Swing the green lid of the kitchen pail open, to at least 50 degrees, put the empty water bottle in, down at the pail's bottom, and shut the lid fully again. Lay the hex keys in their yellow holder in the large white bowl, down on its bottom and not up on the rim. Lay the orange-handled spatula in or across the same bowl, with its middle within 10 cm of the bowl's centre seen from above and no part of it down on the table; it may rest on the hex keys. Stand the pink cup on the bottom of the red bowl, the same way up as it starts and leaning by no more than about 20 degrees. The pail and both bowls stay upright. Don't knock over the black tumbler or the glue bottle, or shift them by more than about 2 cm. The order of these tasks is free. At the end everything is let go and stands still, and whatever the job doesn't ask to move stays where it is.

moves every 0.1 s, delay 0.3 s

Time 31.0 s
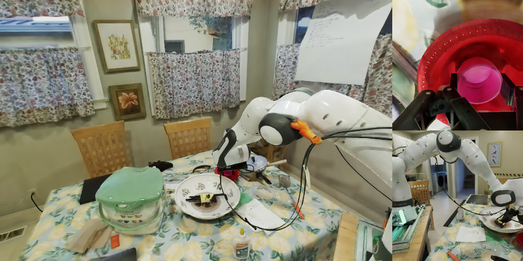C520 R538669502498594533400500495055e568544390

R501498498
R501498498
R501498498
R501498498
R501498498
R501498498
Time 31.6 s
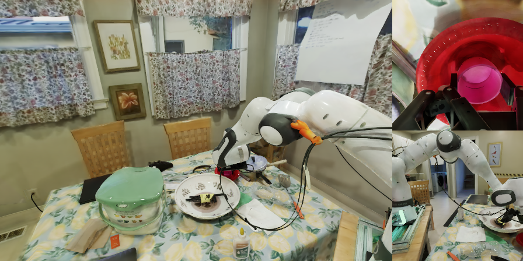C520 R538669502498594533400500494055e568544390

R501498498
R501498498
R502499497
R502499497
R502500497
R502500497
R501500498
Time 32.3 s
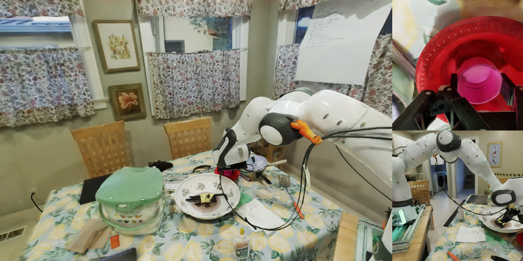C520 R538668502498594533400500494055e568543390

R500500498499500500514
R499500499500500500510
R499500499500500500510
hold
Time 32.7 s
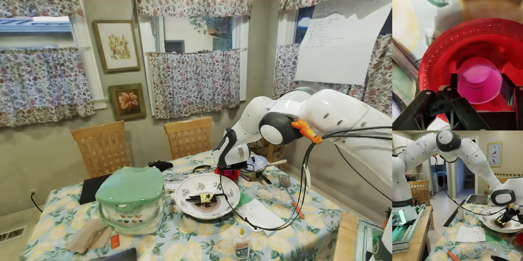C520 R539668502499594533400501494055e568543389

R499491496
R500482493
R503463489
R506447486499500499500
